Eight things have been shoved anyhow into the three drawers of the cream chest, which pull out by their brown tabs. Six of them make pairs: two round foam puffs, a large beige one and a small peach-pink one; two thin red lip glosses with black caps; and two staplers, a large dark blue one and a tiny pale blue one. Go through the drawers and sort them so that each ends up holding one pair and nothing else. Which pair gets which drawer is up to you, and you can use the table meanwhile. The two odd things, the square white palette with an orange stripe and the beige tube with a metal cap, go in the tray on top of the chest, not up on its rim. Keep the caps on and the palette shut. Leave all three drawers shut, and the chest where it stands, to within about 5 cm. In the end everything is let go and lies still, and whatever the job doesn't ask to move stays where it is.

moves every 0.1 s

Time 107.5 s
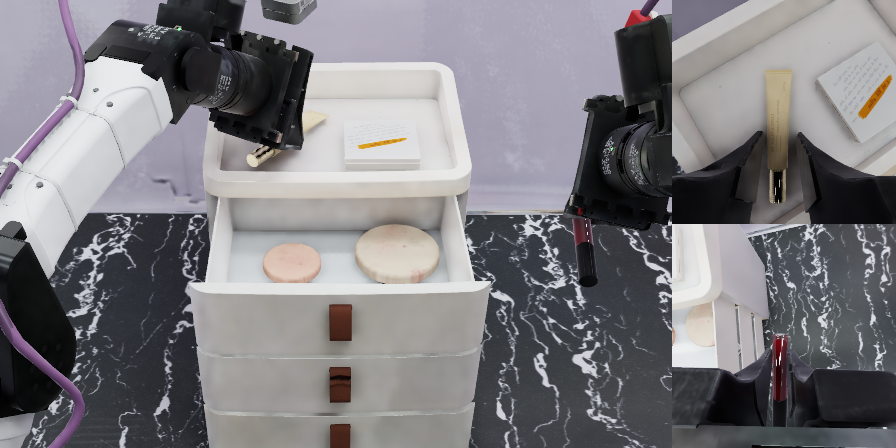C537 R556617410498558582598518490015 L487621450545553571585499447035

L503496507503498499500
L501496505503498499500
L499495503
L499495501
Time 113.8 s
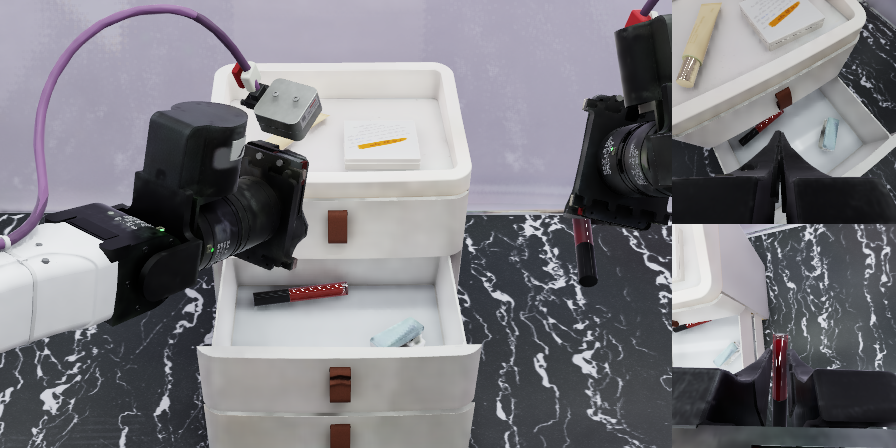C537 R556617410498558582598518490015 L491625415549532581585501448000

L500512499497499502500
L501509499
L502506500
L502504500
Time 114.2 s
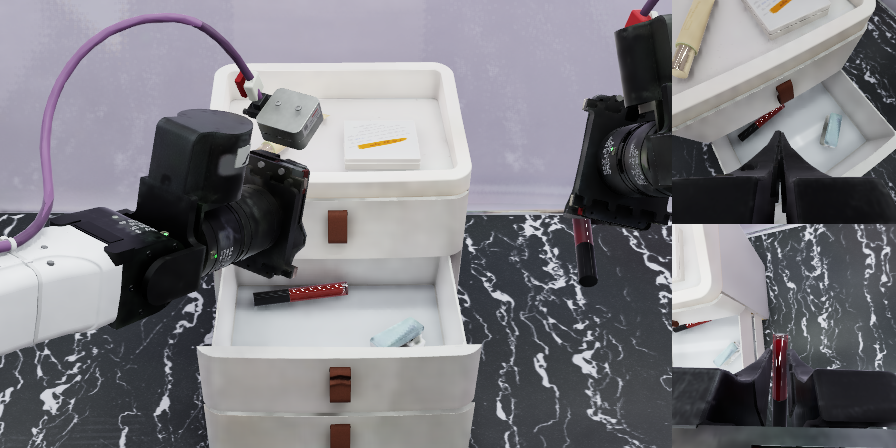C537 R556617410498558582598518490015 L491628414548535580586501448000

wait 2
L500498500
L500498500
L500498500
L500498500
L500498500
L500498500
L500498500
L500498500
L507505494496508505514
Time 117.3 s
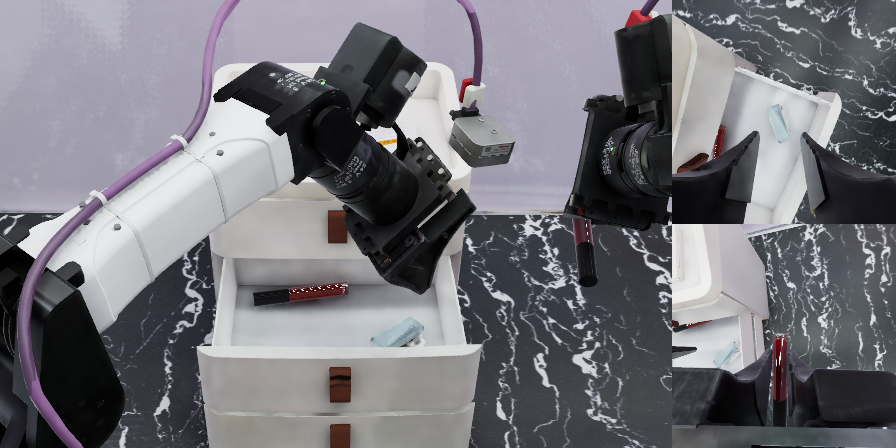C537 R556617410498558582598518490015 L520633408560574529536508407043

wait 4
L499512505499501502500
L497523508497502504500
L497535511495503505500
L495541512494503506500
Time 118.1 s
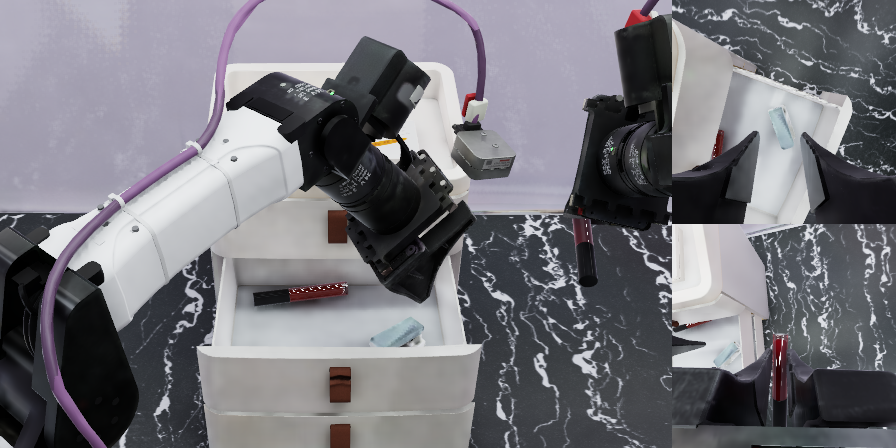C537 R556617410498558582598518490015 L520640410558577526534506406043

L496537510494503506500
L498528508496503504500
L500518505498502502500
L499514502
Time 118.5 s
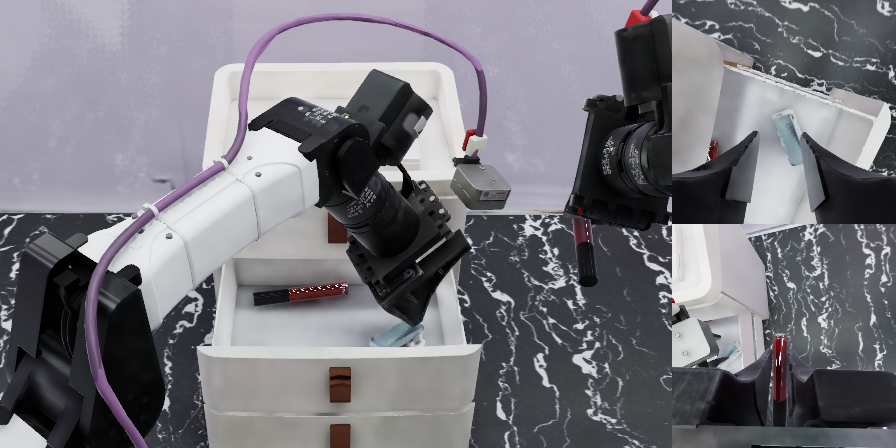C537 R556617410498558582598518490015 L520650413555581522532504405043

L499512501
L499516500499500501500
L498518500
L499515501499500501500
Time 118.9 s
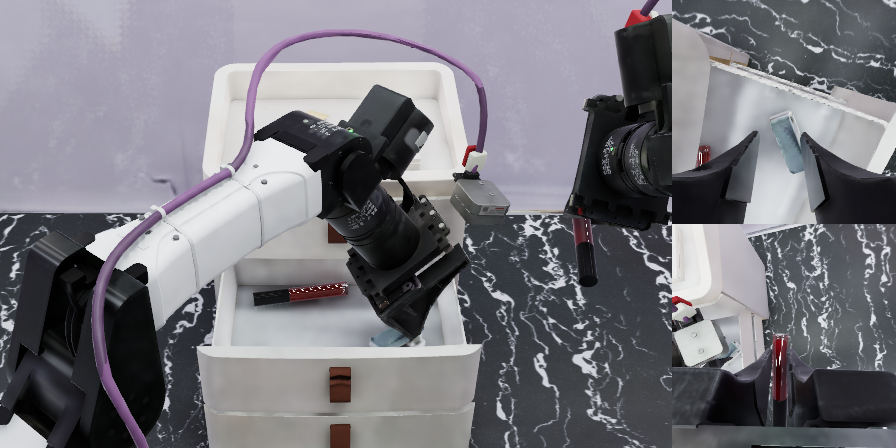C537 R556617410498558582598518490015 L519655413554582520532502405043

L499513501
L499512501500500500500
L498512500
L497507499
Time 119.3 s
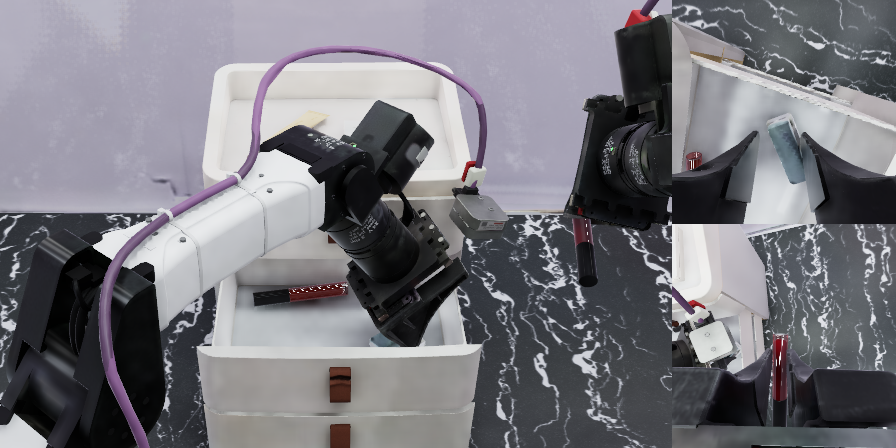C537 R556617410498558582598518490015 L519659413553583519532501405043

hold
L499498501
L498497500
L498497500
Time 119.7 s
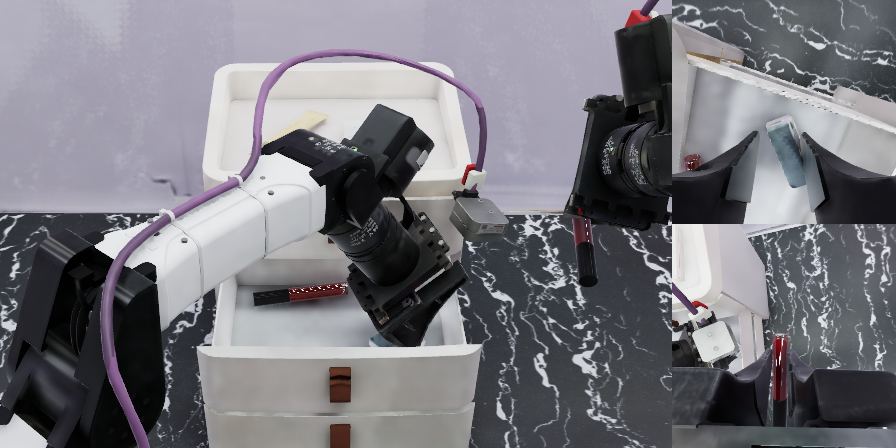C537 R556617410498558582598518490015 L519660413553583519532501405043

L498497500500500500466
L499493500501500500466
L500491501501500499475
L500491500501500499479
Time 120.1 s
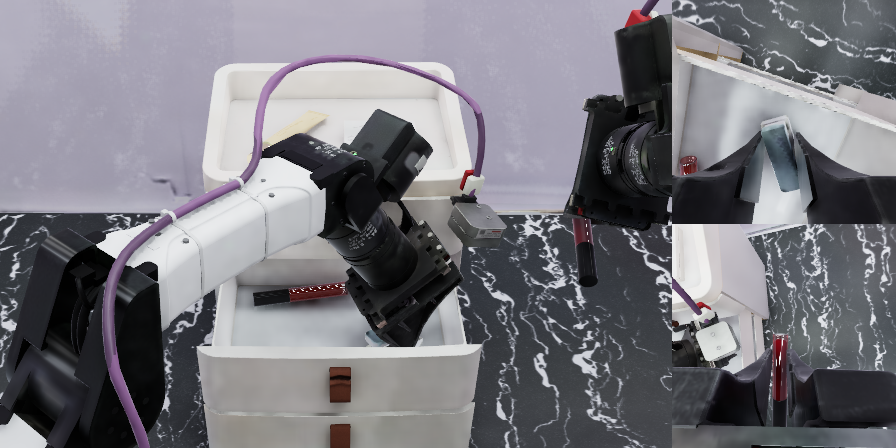C537 R556617410498558582598518490015 L519661413552583518532501405031

L500491500501500499479
L500492500501500499479
L500492500
L500492500
L500486495500500500490
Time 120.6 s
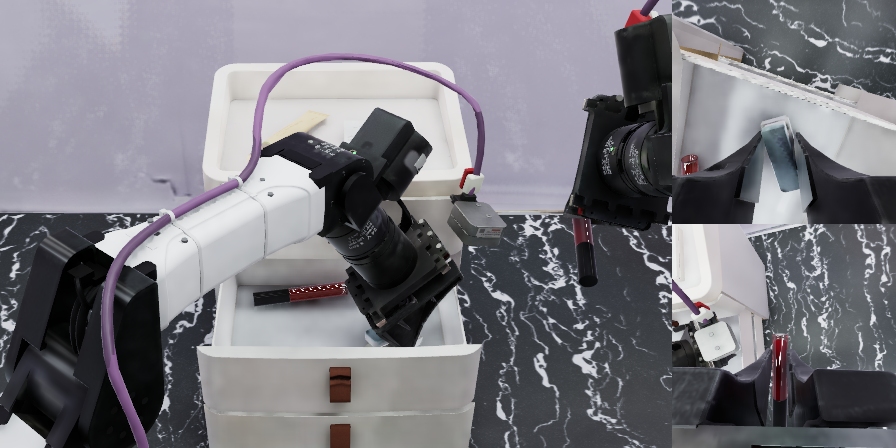C537 R556617410498558582598518490015 L519660413552583519532501405031

L500482491
L501477489
L500476488500500500490
L501465484501499498490
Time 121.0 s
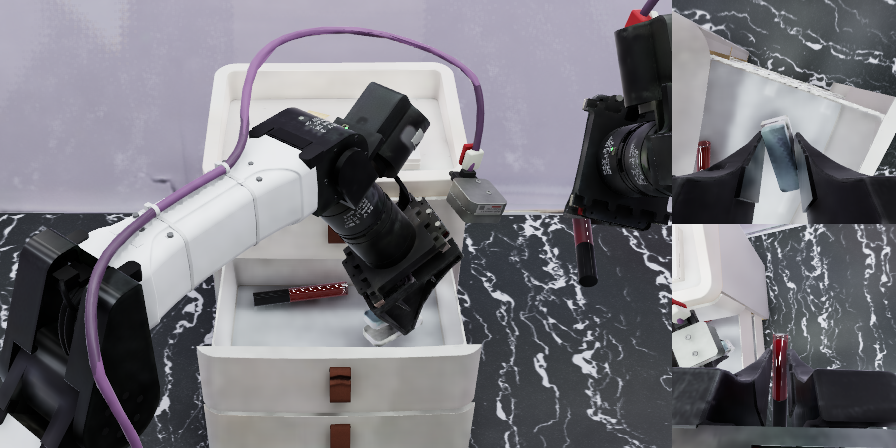C537 R556617410498558582598518490015 L518652412554582520532502405031

L501456479503499497490
L504449478504500495490
L507446480506500494490
L507466486504500496490
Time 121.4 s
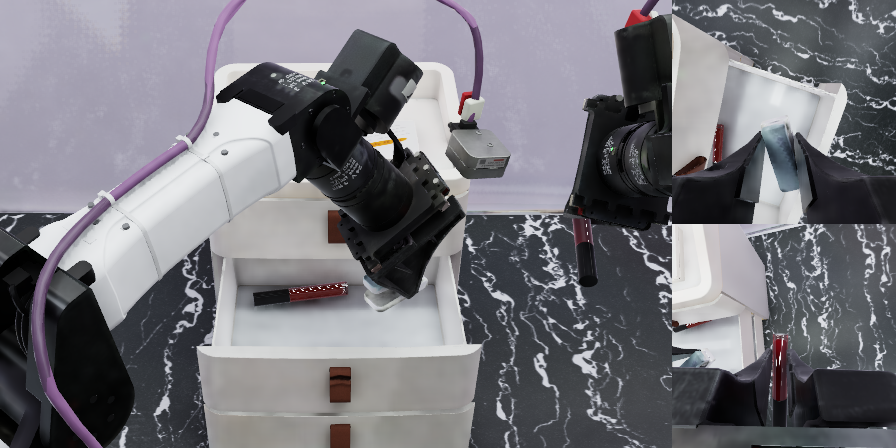C537 R556617410498558582598518490015 L518634408560576525531507405030

L505489491
L504508494497498502490
L504516496496498503490
L505516497496498503490
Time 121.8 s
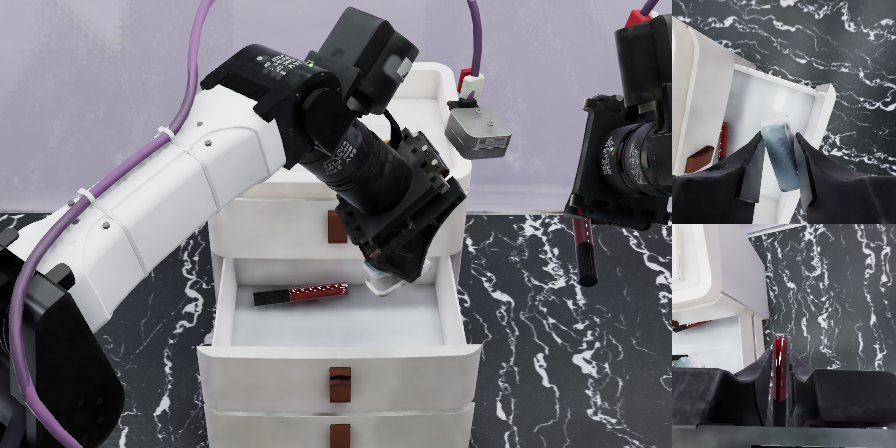C537 R556617410498558582598518490015 L518630406561575527531508405030

L505515498497498502490
L505515498497498502490
L505514500497499502490
L503514501498499502490
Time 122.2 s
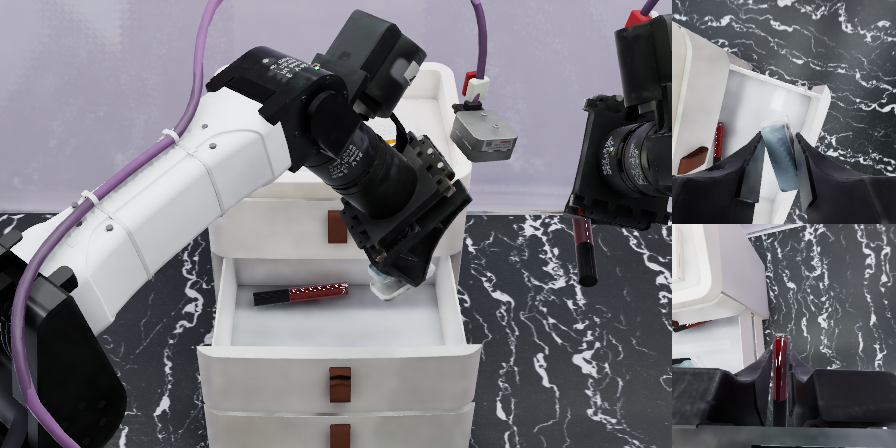C537 R556617410498558582598518490015 L519631405560575526532507406030

L501513503
L500509502
L500505501
L501504501
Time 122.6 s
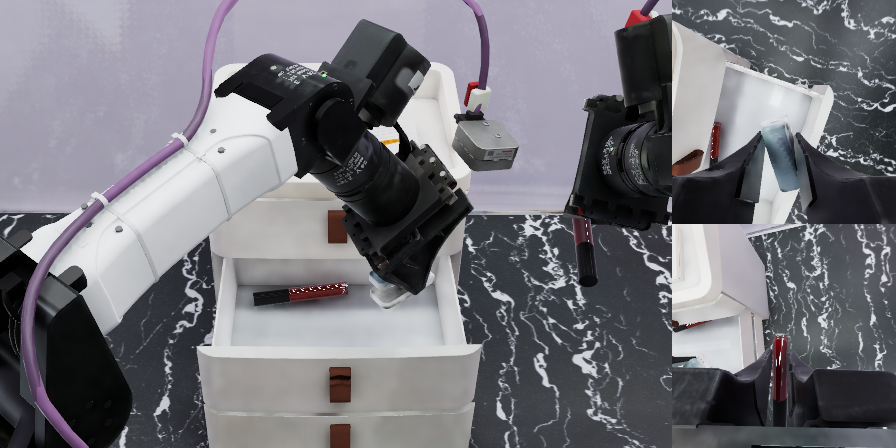C537 R556617410498558582598518490015 L519633405559577526533507406030

L501502501
L501501502
hold
hold
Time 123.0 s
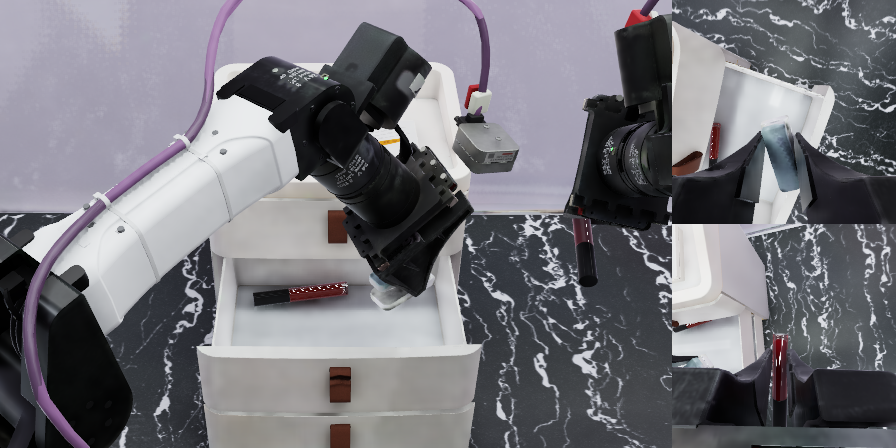C537 R556617410498558582598518490015 L519634406559577526533507406030

hold
hold
hold
hold
L487502502500502500490
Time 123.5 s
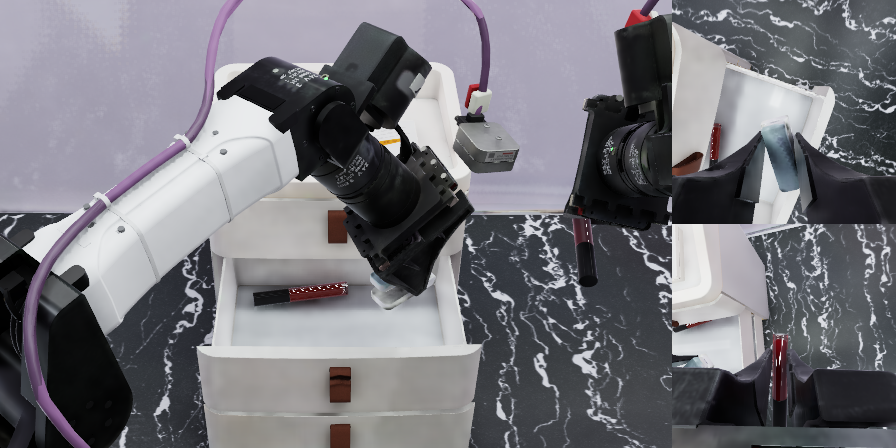C537 R556617410498558582598518490015 L519634406559577526533507406030

L475503504501503499490
L448501501501504499490
L427483501504504496490
R488502500502501497500 L416463501507504493490
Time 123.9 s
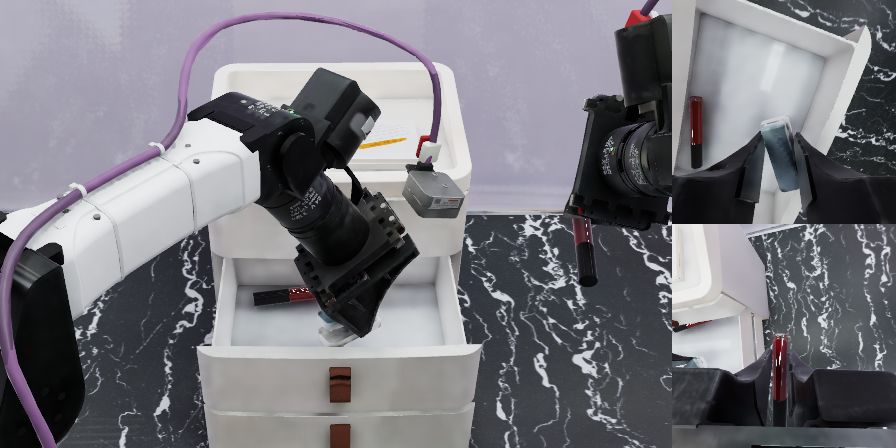C537 R556617410498558582598518490015 L503645405554582519532500405030

R476505499505503494500 L417455500509505492490
R452510499507502492500 L421464497508507493490
R436517499508501491500 L423478492505508495490
R431520513508500491500 L422488489502509497490
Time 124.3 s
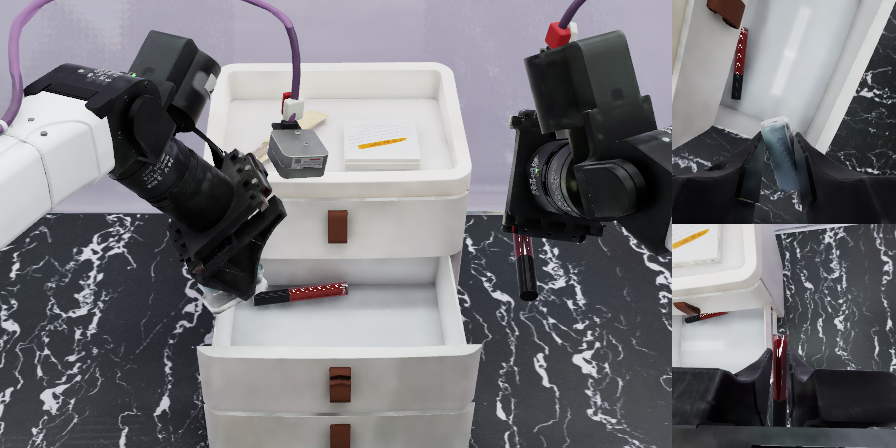C537 R539618407496553585599511497015 L476637408558578525534505406030

R432524529507500490500 L420490486500508498490
R438531543505501491500 L421488485500507498490
R441527550507501492500 L422487483500507497490
R458529541508502496500 L436487484500505497490
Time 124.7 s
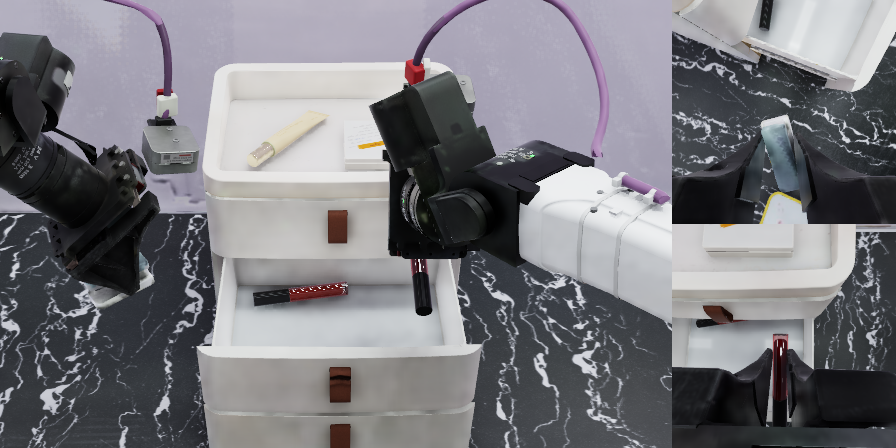C537 R518631418498553585600502502015 L448637410557578526535505406030

R470534529508501499500 L450487486501504497490
R488540516506502499500 L475486489502504497490
R498546508504502499500 L494484491502504497490
R501546504501502497500 L504484492502504497490
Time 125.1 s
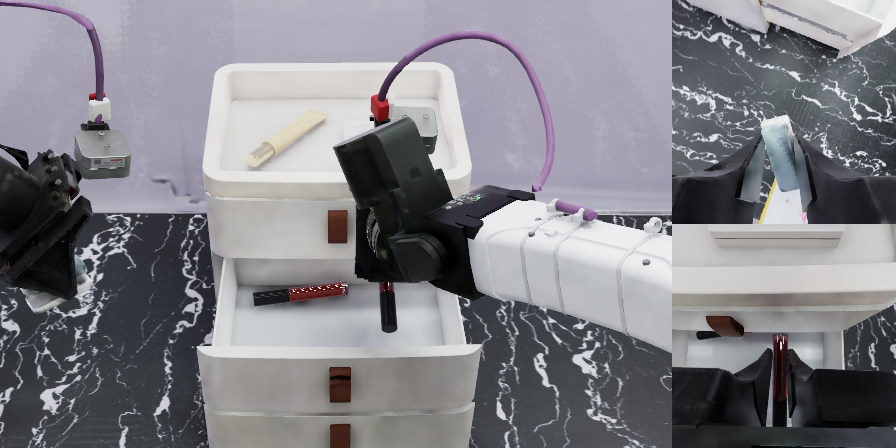C537 R513641422497550587600502502015 L437638409556578527535506407030

R501542503501502497500 L506484492501503497490
R501536503501502497500 L506484492501503497490
R502534501500501497500 L505484492501503496490
R502527500499501496500 L505485492501503496490
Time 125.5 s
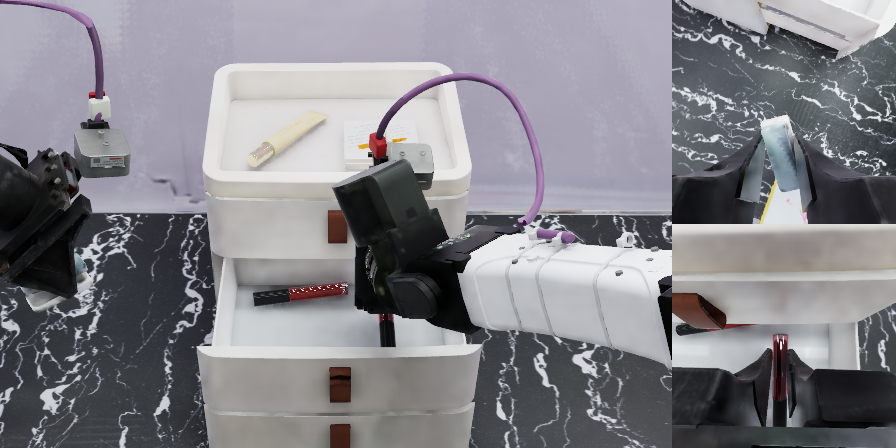C537 R513650422498550586600501502015 L438637409557578526534506406030

R503521499499501496500 L505486493501502497490
R503515500499501496500 L503491494
R503513499499501496500 L501493495
R503513499499501496515 L500494497
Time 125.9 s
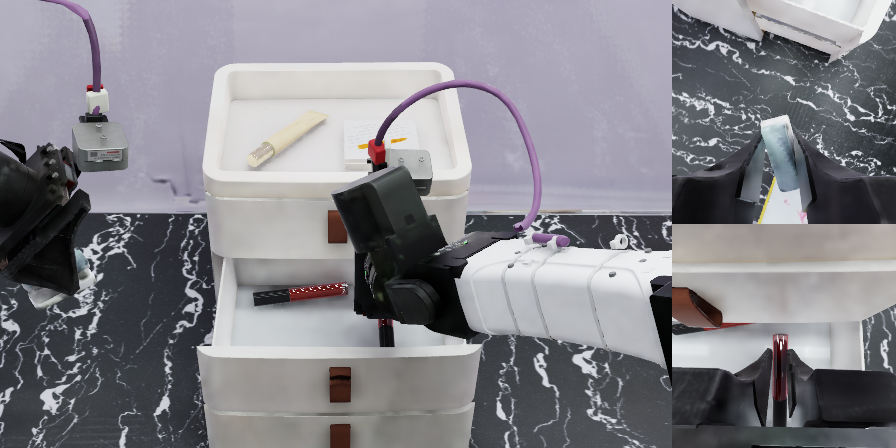C537 R513651422498550586600501502016 L439635408560576525533505406030

R503514499499501496515 L499496499
R503514499499501496513 L499498501
R503513498499501496500 L499501502
R503511498499501497500 L499501502
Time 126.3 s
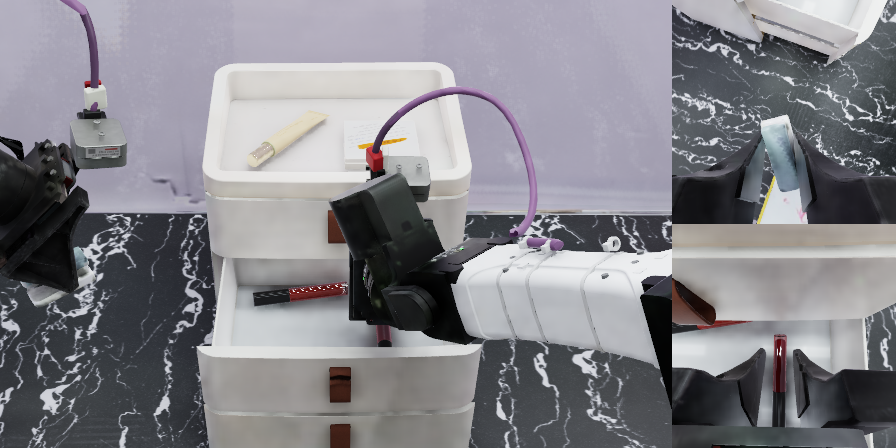C537 R513654422500551586600499501029 L439633407560576526533506406030

R502505499 L499502502
L499502502
L500502502
L499501502
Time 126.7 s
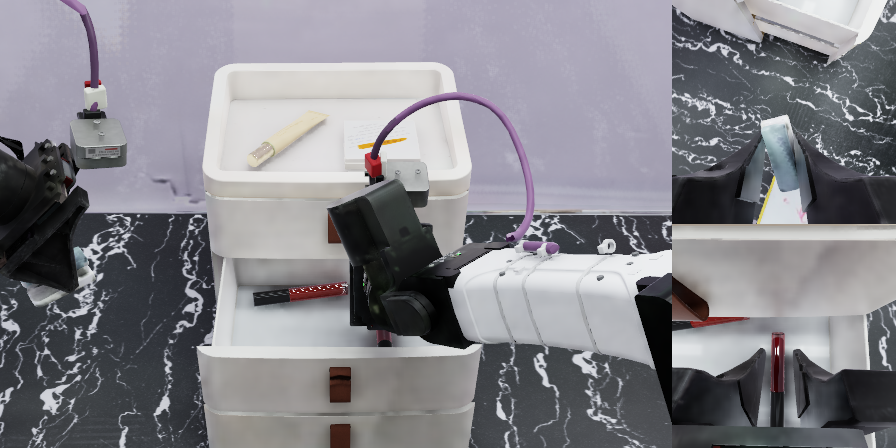C537 R514655422501551586600498500029 L439633407560576526533506406030

L499501502
L499501502
L500501501
L500501501
L499501501
L499501502
L499501501
L499501501
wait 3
R502491496497500498500
R505482493495500496500
R506464493495500496500
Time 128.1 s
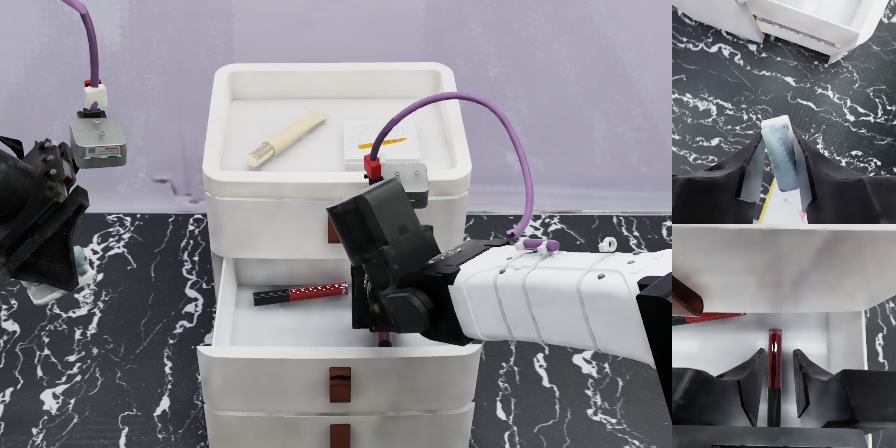C537 R515655421502554584600496500029 L439633407560576526533506406030

R504444496497500498500
R503434491501502501500
R504431485503503502500
R505453460503504502494
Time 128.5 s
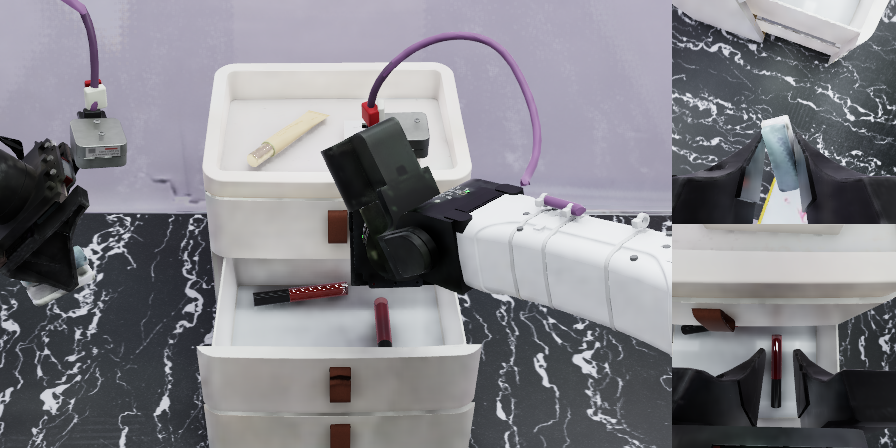C537 R514640420503553585600495500029 L439633407560576526533507406030

R503475440504504503494
R502496423502504503489
R505509418501505502489
R501512428502505503489
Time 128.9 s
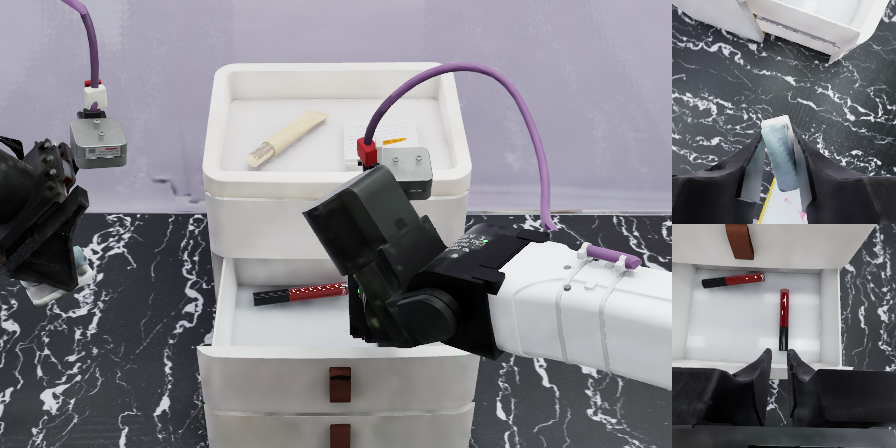C537 R511638397500551586600496502015 L439633408559576526533507406030

R499515435503505505491
R497525457503503505493
R495534476503502505495
R499532502502503504500
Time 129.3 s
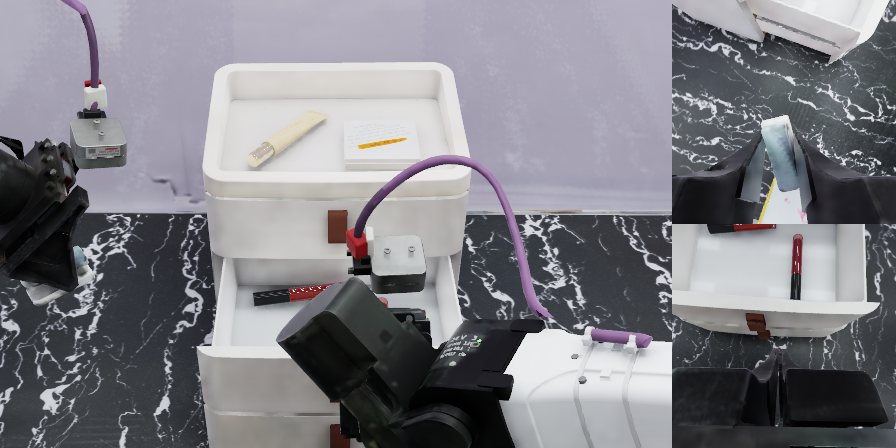C537 R509648382498551586600497505001 L439633408559576526533507406030

R500526518502503503500
R499513526502503502500
R502508529
R500503528
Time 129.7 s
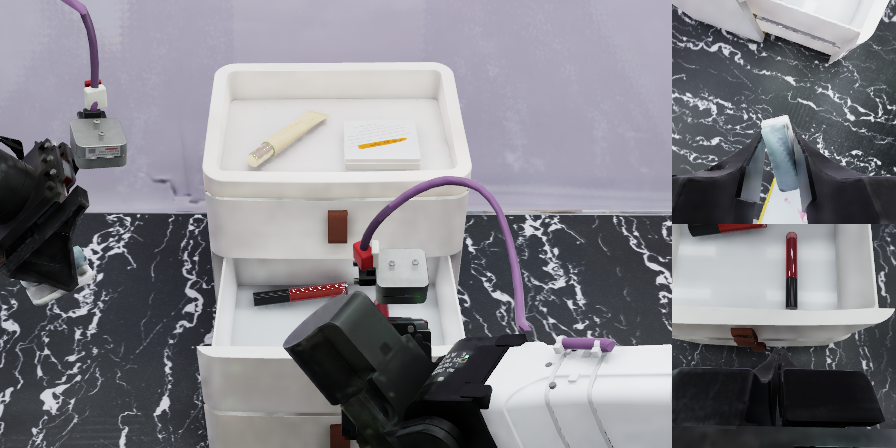C537 R511653388501550587600498500000 L439633408559576526533507406030

R496499527499498501500
R492497538499496501500
R489492550500495502500
R489490564501496502500
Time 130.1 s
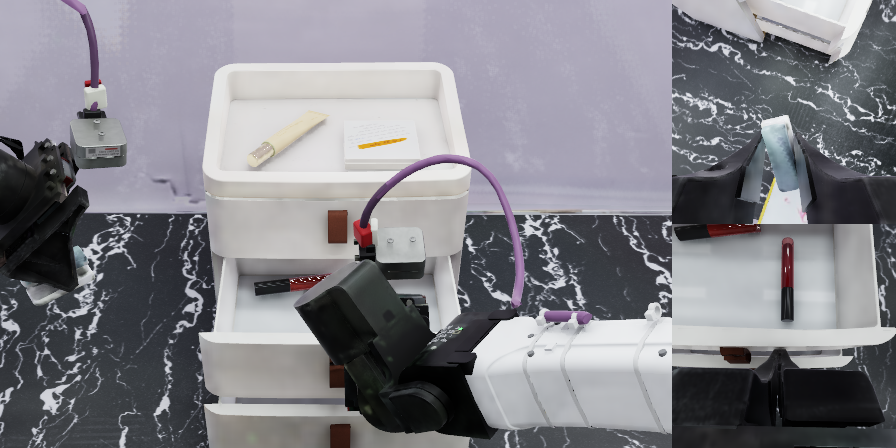C537 R511655398502551586600496500000 L439633408559576526533507406030

R490490570501497502500
R492492570501497502500
R493493566501497502500
R494494552501497502500
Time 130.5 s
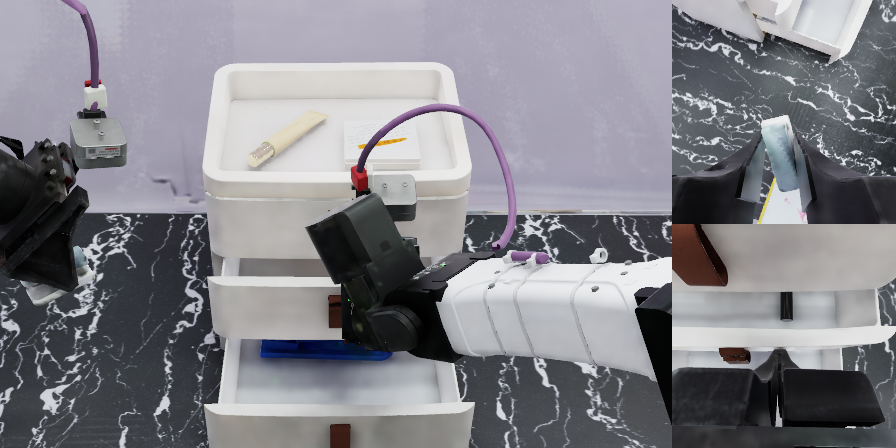C537 R511655419503552586600496499000 L439633408559576526533507406030

R495494541501498502500
R495494532501498502500
R496494530
R497494522
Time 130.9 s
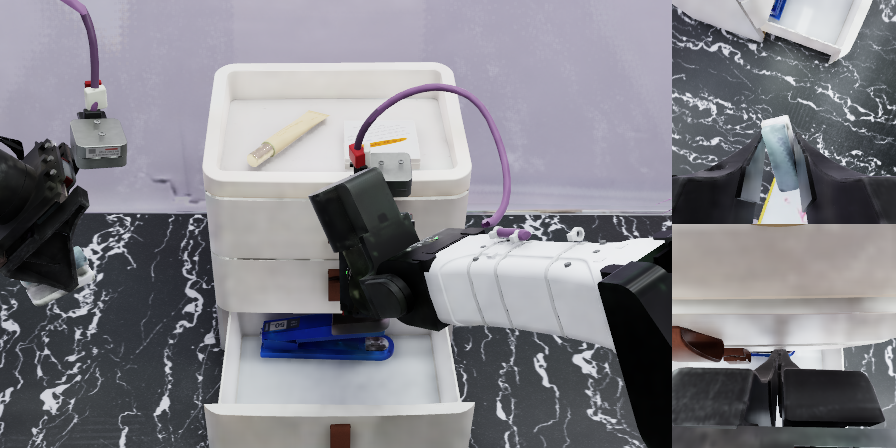C537 R511656427503552586600496499000 L439634408559576526533506406030

R498495515
R498494509
R498494510
R499490492500500501500
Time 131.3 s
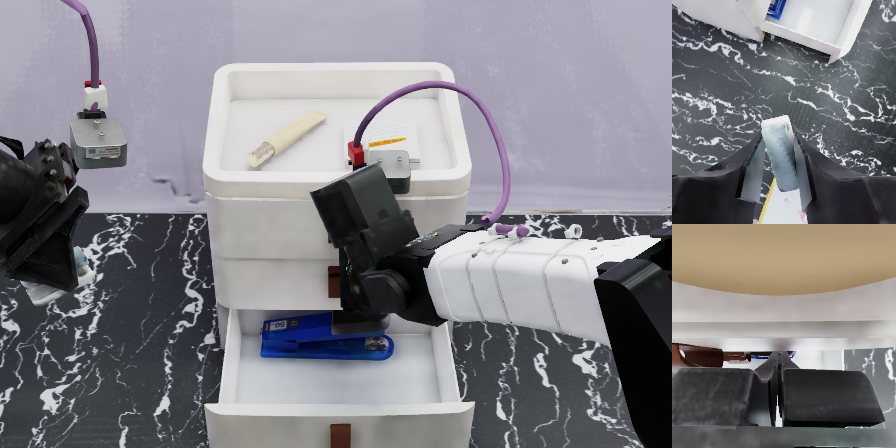C537 R511656428502552585600496500000 L439634408559576526533506406030

R501487475499501501500
R499478462500500502500
R498469451501499502500
R497468462503500503500
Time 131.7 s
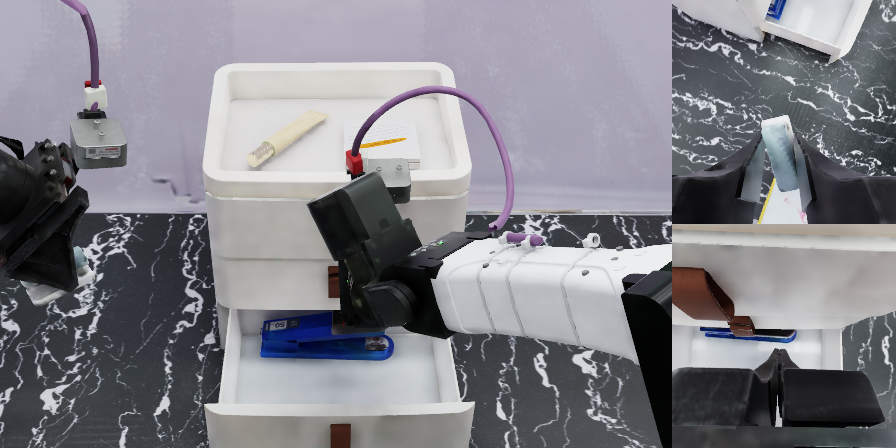C537 R510652420500552585600496503000 L439634408559576526533506406030

R500475477503501503500
R506490490501503501500
R509502494499504499500
R508503494498504499500
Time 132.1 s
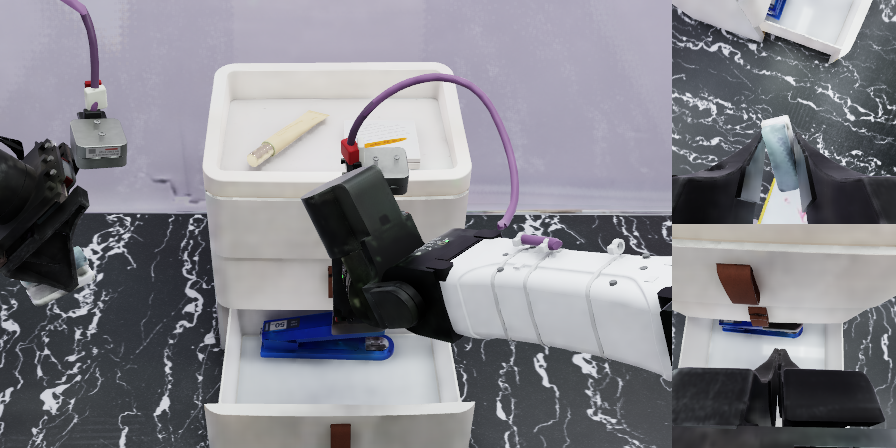C537 R508648417498550587600498503000 L439634408559576526533506406030

R507502494499503500500
R506502495
R504500496
R502494498
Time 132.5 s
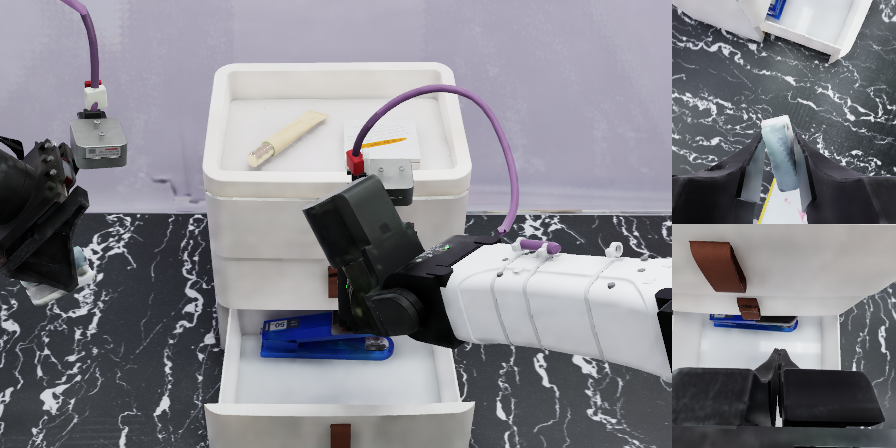C537 R510650415501552585600497501000 L439634408559576526533506406030

R500491500
R499493500
R499497500
hold
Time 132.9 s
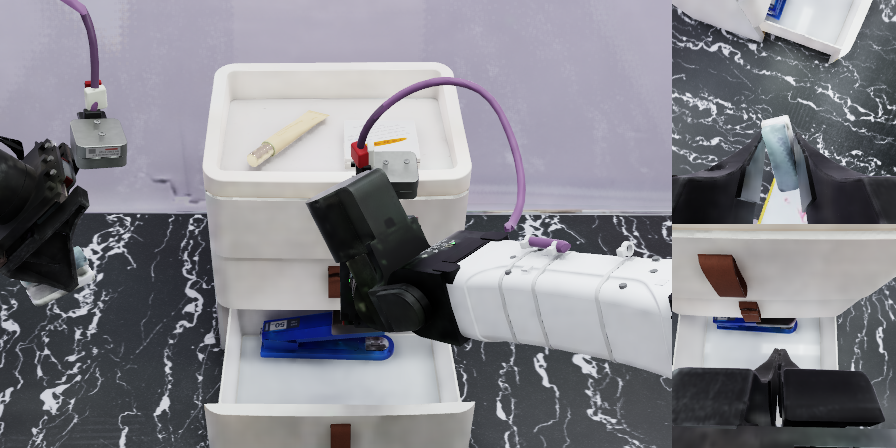C537 R510648415500551586600498501000 L439634408559576526533506406030

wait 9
R510502500500499500500 L517501505500498499490
R522503499499497500500 L533502509500496499490
R542502496499496500500 L559503510500495498490
R557493496500496501500 L579506508499496498490
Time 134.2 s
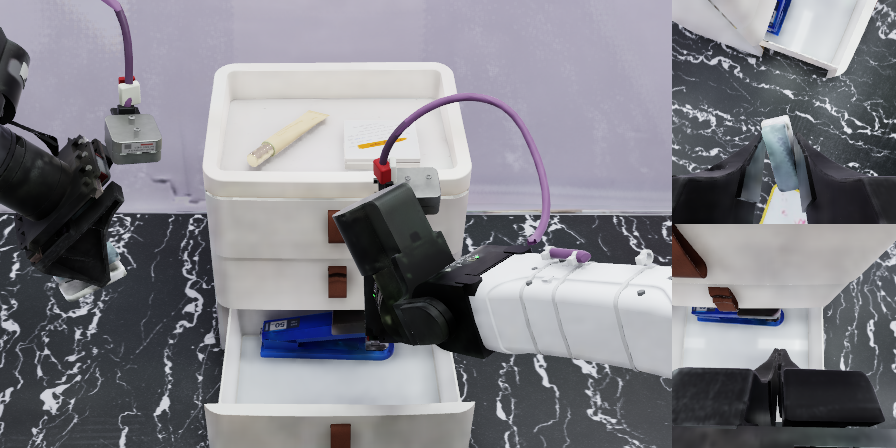C537 R519652413502554584600496500000 L449634409560576526533506406030

R563486495502495502500 L587507505498495497490
R562484495503494502500 L587505506499494497490
R560488494502493501500 L585507508498494497490
R560492494501493501500 L585509510499494497490
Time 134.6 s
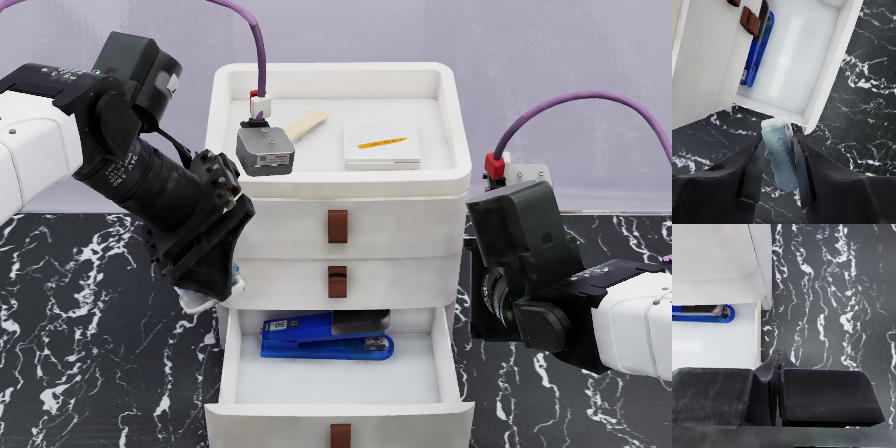C537 R543649411503553585600498498000 L478637407561576521531501405030

R551494496501494500500 L586510513501494497490
R542494497501495501500 L587510514503495495490
R520495500502495500500 L581517515505496494490
R506497502501496500500 L576525516505497494490
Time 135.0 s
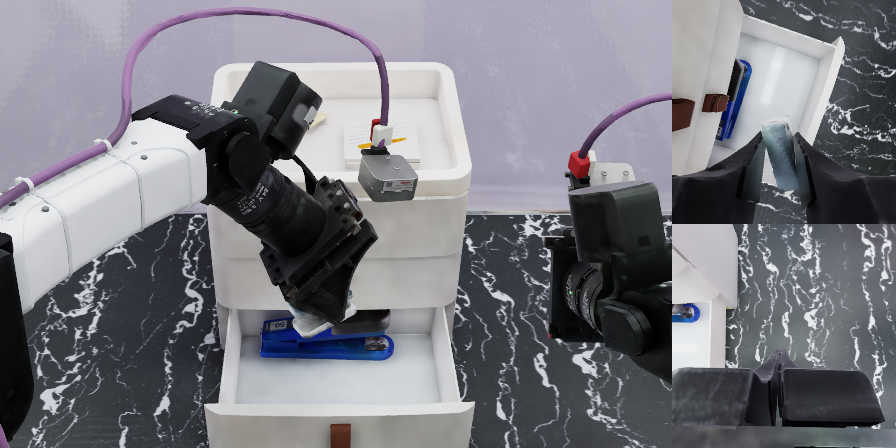C537 R558647409505552585600498496000 L503646407562576518530498405030

R496498502501495500500 L557536517505497495490
R495498502501496501500 L542540519506497495490
R495498502501496501500 L522539519506497496490
R495498502501496501500 L508542518505497497490
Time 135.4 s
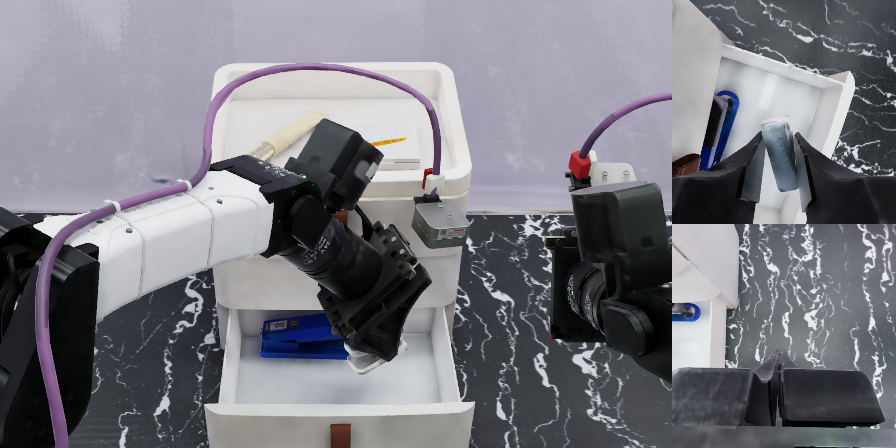C537 R558647409503552585600499497000 L514660409563575519530498405030

R496498502501497500500 L504538515504498498490
R498499502 L502535513503498498490
L502528511503498498490
L501524510503498499490
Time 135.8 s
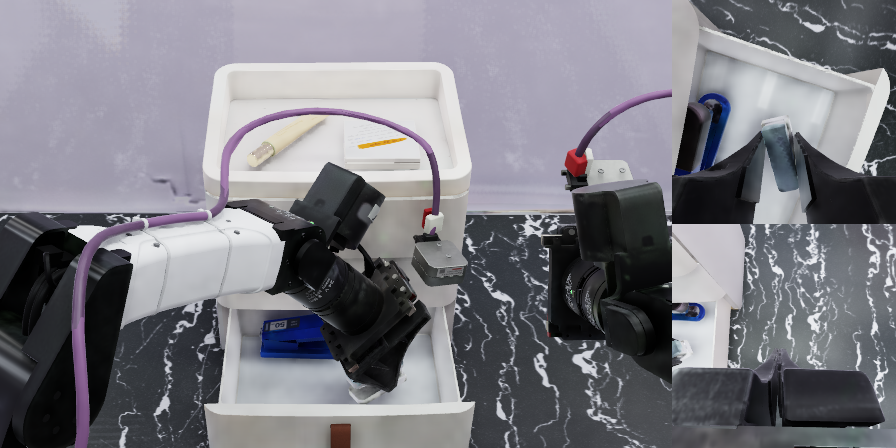C537 R557647410501551586600499500000 L515672410563576518531497405030

L500515509503498499490
L500509506
L499505505
L499502505
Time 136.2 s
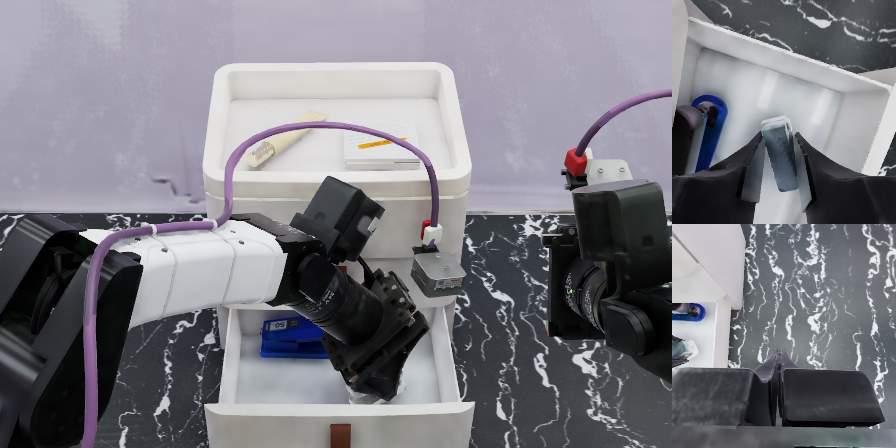C537 R557646410501551586600499500000 L515675410563576518531497405030

L499500505502499499516
L499500506502498499516
L499500505502498499514
L499500505
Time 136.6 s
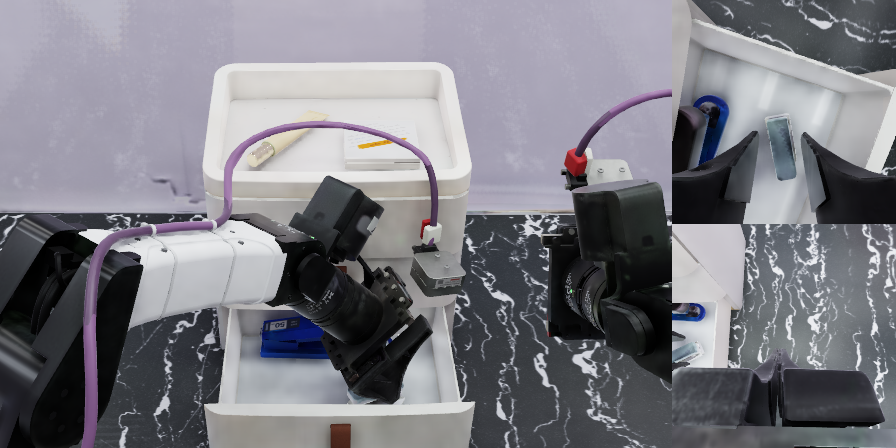C537 R557646410501551586600499500000 L515675411563575519531498405044

L499500504
L498501502
L498500501
hold
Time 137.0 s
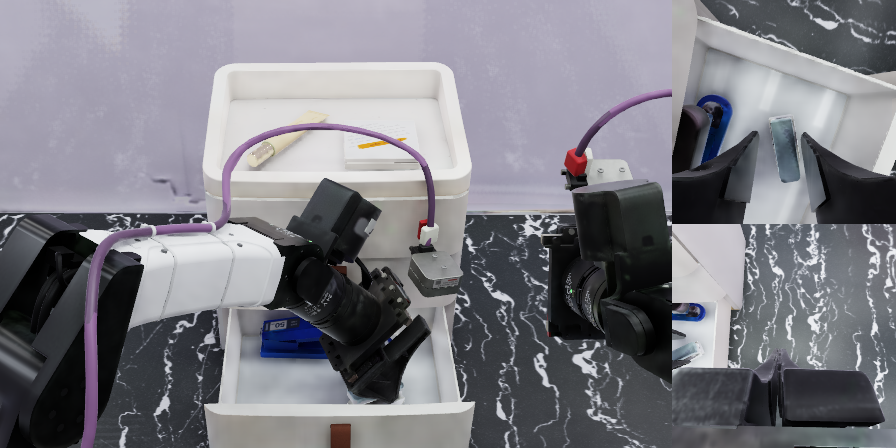C537 R557646410501551586600499500000 L514676411563575520532499405044

L500498500
L500497500
L500497500
L501497500
L501497500
L500497500
L500497500
L500497500
L500497500
L501497500
L501497500
L500497500
R493502488502503500500 L499487493498501502500
R487505476504507500500 L497477486496501503500
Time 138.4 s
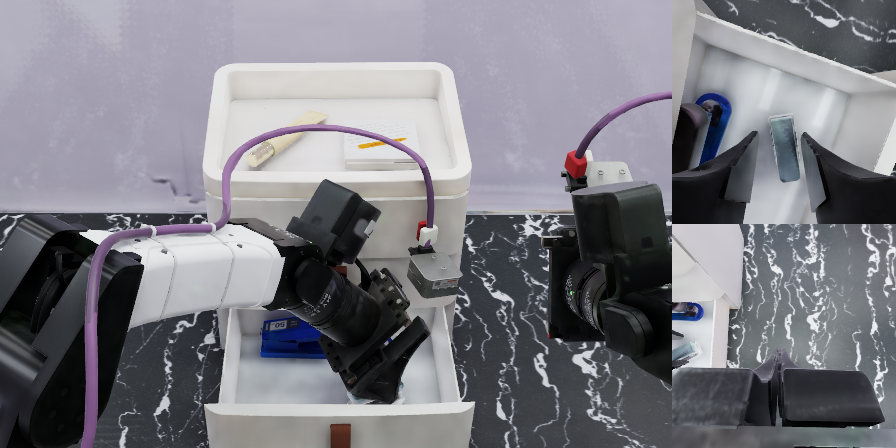C537 R557648408502552586600498499000 L514676411562576520532498405044

R473506459508508501500 L497458483496501503500
R459497449512508503500 L498439485
R449493453517508506500 L495428488501502499500
R444496459519508508500 L489429487503503498500
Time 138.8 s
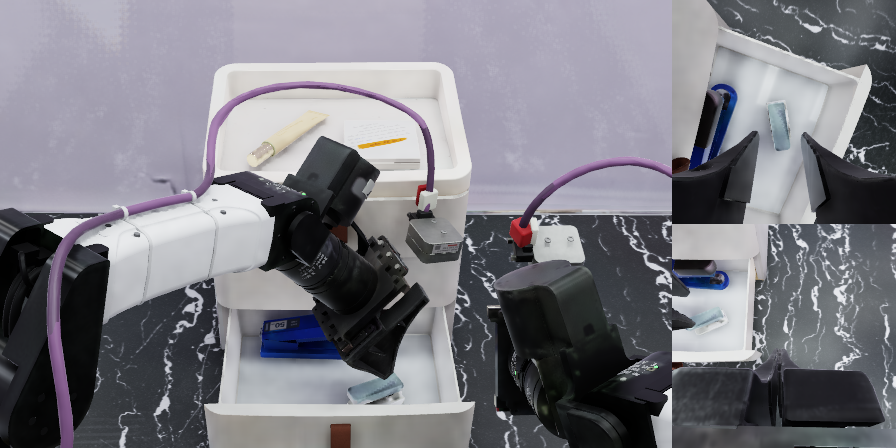C537 R540652392501546589600497501000 L512661409562576519533498406044

R443512471517507509500 L466452480502504499500
R444525479514507508500 L445475475501505499500
R449533488511506507500 L426493472499505500500
R452534491510504505500 L418501473498505501500
